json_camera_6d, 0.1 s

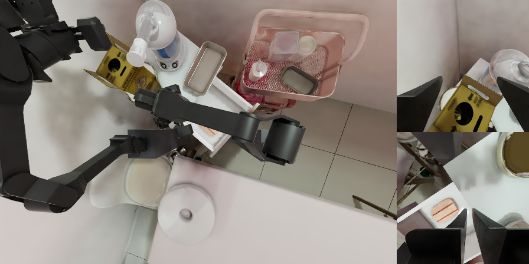R -72 -78 564, -1 -7 100, -30 -95 -7, 8. L -304 -281 371, 9 -76 64, 99 2 -12, 85. Camera 615, -11 3 -99
{"right": {"position": [-0.072, -0.078, 0.564], "rotation": [-0.953, 0.302, 0.013, -0.302, -0.951, -0.067], "gripper": 0.008}, "left": {"position": [-0.304, -0.281, 0.371], "rotation": [-0.078, -0.646, -0.760, 0.993, 0.016, -0.115], "gripper": 0.085}}

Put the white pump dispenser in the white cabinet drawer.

{"right": {"position": [-0.075, -0.081, 0.555], "rotation": [-0.953, 0.303, -0.009, -0.301, -0.950, -0.084], "gripper": 0.051}, "left": {"position": [-0.304, -0.280, 0.371], "rotation": [-0.078, -0.645, -0.760, 0.993, 0.015, -0.115], "gripper": 0.085}}
